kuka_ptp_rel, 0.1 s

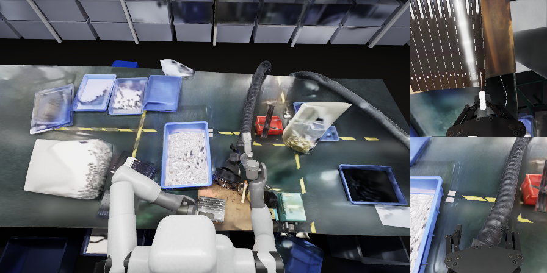R joints 14 17 -5 -104 23 62 -5, 572 -229 220, 81 11 -58, 14 -99 0, 72. L joints -84 16 130 -117 -86 49 19, 186 33 30, -2 -10 -100, -99 13 0, 10. Camera 79 -34 1234, 47 0 -88, 2 -100 0

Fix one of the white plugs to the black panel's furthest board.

L: PTP_REL {A1 0.21, A2 -0.12, A3 0.03, A4 0.14, A5 -0.02, A6 -0.02, A7 0.13}
L: GRIP(0.0)
